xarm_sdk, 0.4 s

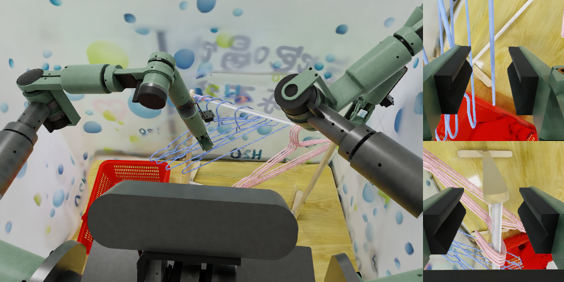R 443 -335 487, -9 19 -98, -95 29 15, 43. L 455 35 365, 17 -24 -96, -88 -47 -4, 29. Camera -118 -18 1091, 62 4 -78, 7 -100 1
right.set_servo_cartesian([442.6, -334.6, 486.9, 171.5, 8.6, -108.2])
right.set_gripper_position(484)
left.set_servo_cartesian([454.9, 35.2, 365.2, -177.7, -17.0, -62.4])
left.set_gripper_position(326)

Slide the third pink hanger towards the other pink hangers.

right.set_servo_cartesian([447.6, -339.7, 520.3, 176.8, 8.5, -107.2])
right.set_gripper_position(494)
left.set_servo_cartesian([450.9, 41.8, 401.3, -177.8, -17.3, -62.1])
left.set_gripper_position(342)
